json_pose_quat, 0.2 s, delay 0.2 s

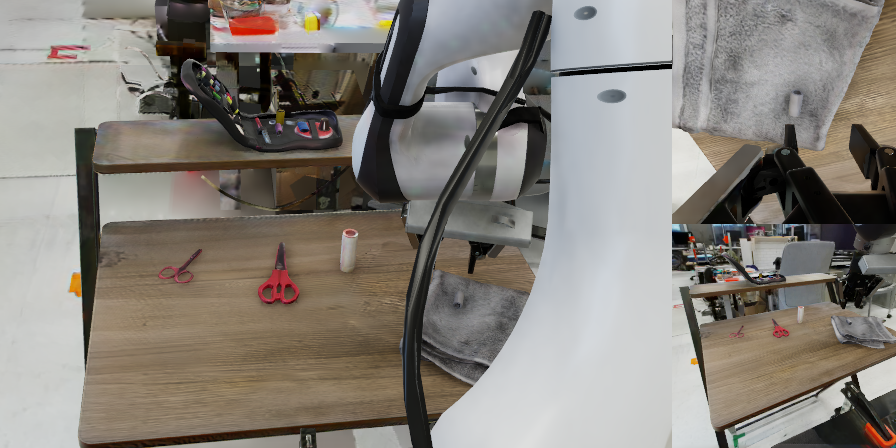R 594 -54 98, 24 -8 -97, 25 97 -2, 44. Camera -254 204 704, 83 -10 -54, -9 -99 5
{"arm": {"position": [0.594, -0.054, 0.098], "rotation": [0.125, 0.125, 0.984, -0.026], "gripper": 0.044}}

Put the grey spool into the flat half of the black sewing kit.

{"arm": {"position": [0.592, -0.072, 0.070], "rotation": [0.145, 0.154, 0.977, -0.024]}}
